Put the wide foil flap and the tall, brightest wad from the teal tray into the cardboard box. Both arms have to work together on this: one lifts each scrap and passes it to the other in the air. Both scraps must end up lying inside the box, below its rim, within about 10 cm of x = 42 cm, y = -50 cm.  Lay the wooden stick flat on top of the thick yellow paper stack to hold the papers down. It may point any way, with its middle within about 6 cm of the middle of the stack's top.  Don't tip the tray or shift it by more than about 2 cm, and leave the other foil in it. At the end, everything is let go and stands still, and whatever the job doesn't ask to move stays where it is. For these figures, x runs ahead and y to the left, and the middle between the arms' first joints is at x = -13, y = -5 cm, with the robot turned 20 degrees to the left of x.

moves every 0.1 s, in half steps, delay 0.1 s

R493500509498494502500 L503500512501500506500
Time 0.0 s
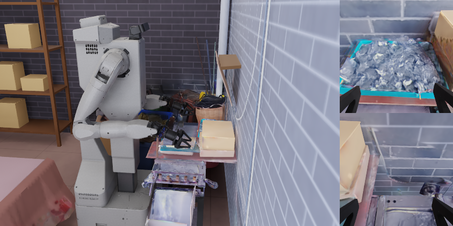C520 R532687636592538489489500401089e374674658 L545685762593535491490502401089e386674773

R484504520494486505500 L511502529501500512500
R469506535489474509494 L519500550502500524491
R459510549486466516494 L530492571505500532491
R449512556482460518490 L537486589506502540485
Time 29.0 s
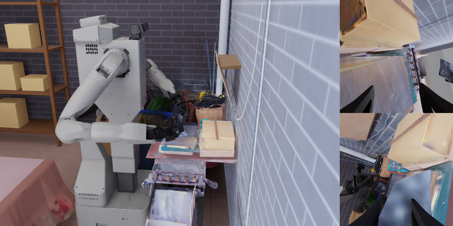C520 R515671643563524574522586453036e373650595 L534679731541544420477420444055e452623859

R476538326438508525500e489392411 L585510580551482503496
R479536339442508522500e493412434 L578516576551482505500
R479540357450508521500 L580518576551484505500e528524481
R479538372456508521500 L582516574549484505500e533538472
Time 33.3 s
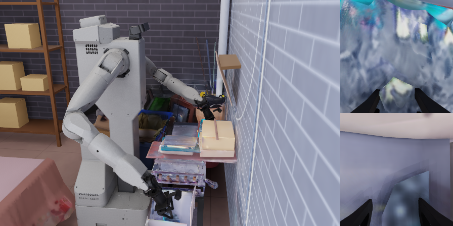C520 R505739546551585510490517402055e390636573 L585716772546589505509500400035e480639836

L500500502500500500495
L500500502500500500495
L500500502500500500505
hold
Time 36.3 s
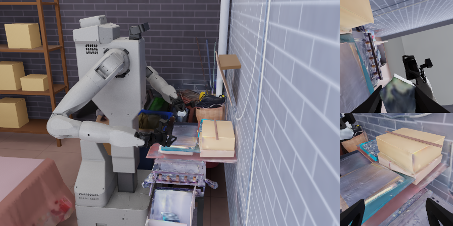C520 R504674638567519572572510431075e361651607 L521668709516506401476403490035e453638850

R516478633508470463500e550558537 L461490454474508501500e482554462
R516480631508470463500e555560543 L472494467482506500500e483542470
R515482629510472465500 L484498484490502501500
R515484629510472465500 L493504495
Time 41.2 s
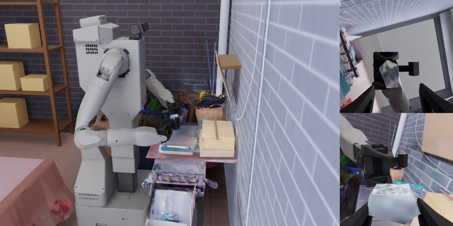C520 R509669690533487594590475465052e384671621 L512666712509486401476404511054e448640849

R474520370466502520500 L491514569
R476520370464502520500 L493512549e482468522
R477522374464502522500 L497506524e487488509
R477522374464502522500 L493504507
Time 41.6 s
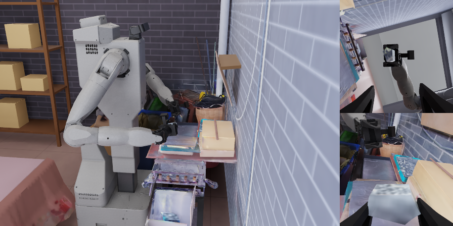C520 R506673663536513592592478467052e379659603 L512668724510488401476403510054e445630856

R477522374464504522500 L490506499
R477522374464504522500 L492502499
R477524372464504524500 L494502499
R476526370464502524500 L496502498
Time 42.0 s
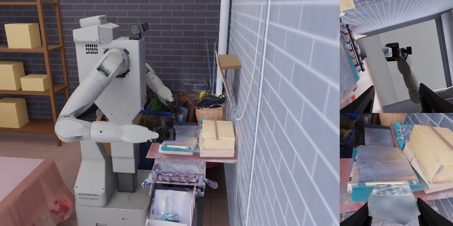C520 R503675637536540585593483468052e375646588 L512668725511488401476403509054e444630856

R480526367464504524500
R480526369464504522500
R480524369464504522500e504472477
R478526368464504524500e508484485
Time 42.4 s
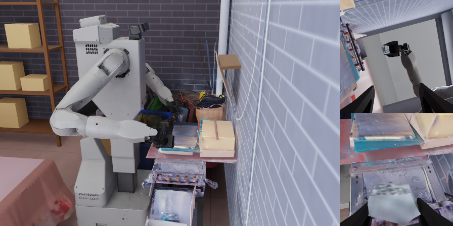C520 R501679614532561572594488469052e375635579 L511668725510488401476403509054e444630856

R482524367466508522500
R486520367466508520500
R486526367466504520500e522482478
R484538369468504519500e526494483
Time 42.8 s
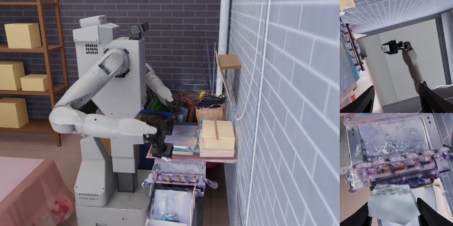C520 R496684584522584550594495467052e378630574 L511669725510488401476403509054e444630856

R488558381477506514500
R490568386481504512500
R489586397485502510500
R494592404488500505500e539514492
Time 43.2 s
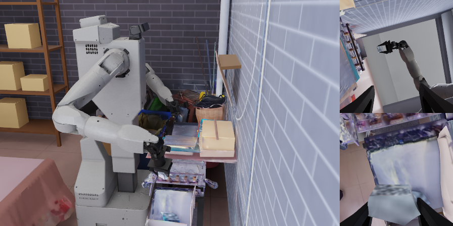C520 R493697560513593536594500465052e383628571 L511668725510488401476403509054e444630856

R497600416e544528499
R502602423
R501564454
R504554457
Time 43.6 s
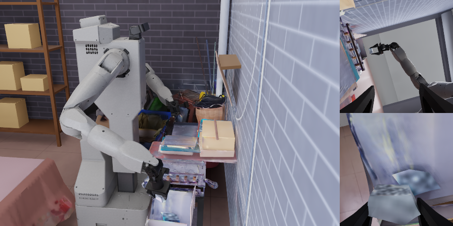C520 R490718546511594532594501465052e390631570 L511668725510488401476403509054e444630856

R513532472
R506552465
R509536473
R498556478
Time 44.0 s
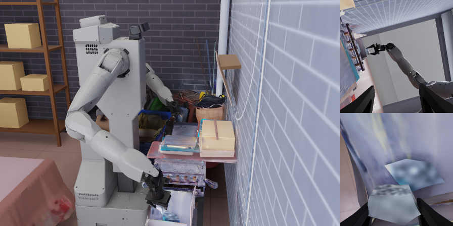C520 R491727539512594532594500465052e396635571 L511669725510488401476403509054e444630856

R507560487
R505556493
R506542501
R508518501
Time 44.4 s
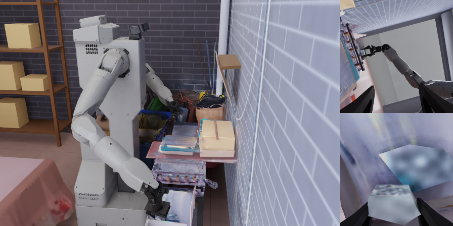C520 R490738537512594532593500464052e401640573 L511669725510488401476403509054e444630856

R502508500
R504498498500500500517
R502498496500500500517
R502498498500500500512
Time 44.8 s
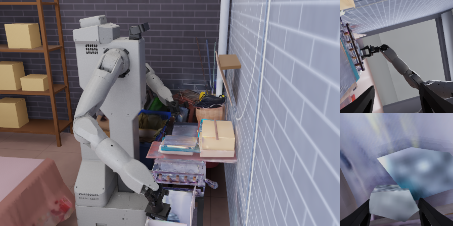C520 R491740538512594532593501464061e402642574 L511669725510488401476403509054e444630856

hold
hold
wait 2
R500482498
R500464498
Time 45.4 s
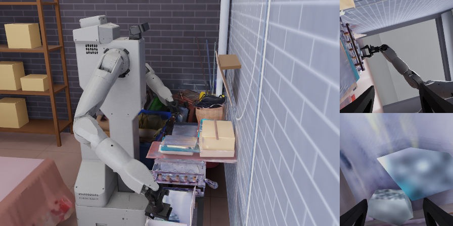C520 R491740538512594532593500464067e402642574 L511669725510488401476403509054e444630856

R499434494
R491418493
R482412486
R480412478
